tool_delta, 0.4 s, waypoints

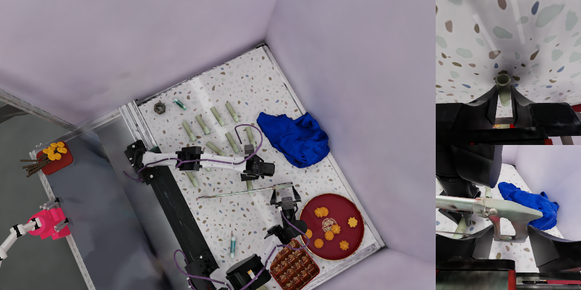R 286 1299 27, -13 9 99, 95 -26 15, 72. L 146 1415 72, 2 100 2, 99 -2 13, 25. Camera 1434, 0 99 16, 100 0 0

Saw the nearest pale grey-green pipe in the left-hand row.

R488490496501499504459 L496502504500498499475
